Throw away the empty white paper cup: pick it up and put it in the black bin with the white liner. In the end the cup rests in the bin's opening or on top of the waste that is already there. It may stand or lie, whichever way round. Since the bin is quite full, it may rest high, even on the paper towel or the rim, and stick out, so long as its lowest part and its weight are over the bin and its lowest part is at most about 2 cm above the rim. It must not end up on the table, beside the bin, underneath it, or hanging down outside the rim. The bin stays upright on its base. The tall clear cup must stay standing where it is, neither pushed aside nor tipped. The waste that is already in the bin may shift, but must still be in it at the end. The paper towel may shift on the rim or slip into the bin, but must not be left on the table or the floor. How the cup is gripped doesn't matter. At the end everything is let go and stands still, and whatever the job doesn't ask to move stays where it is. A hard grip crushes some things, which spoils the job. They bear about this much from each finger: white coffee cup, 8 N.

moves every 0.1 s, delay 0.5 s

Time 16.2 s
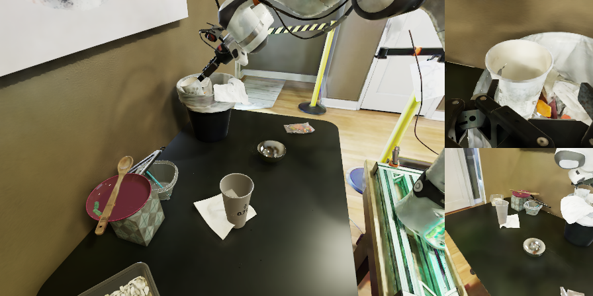C537 R476581488427567514516498599087e589503389

R513500483498496499500
R511501485498497499500
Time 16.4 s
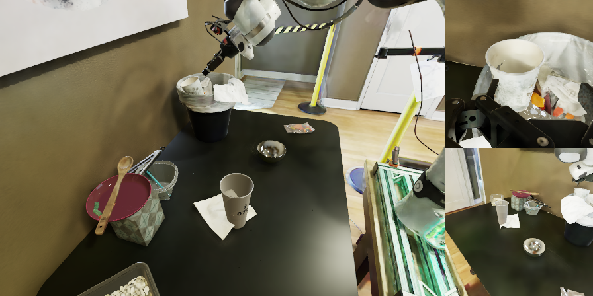C537 R481576487427567514517498599087e592499387

R510500485499497500500
R510500486499497500500
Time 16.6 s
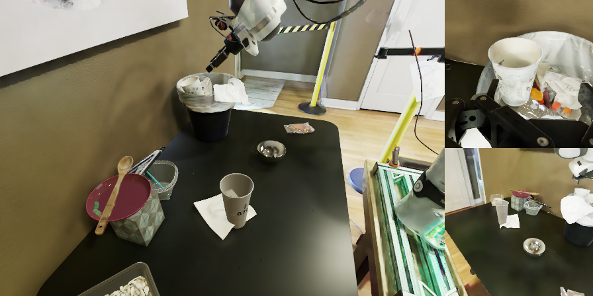C537 R484574486427567513517499599087e594496386

R509498487499497500500
R506498490
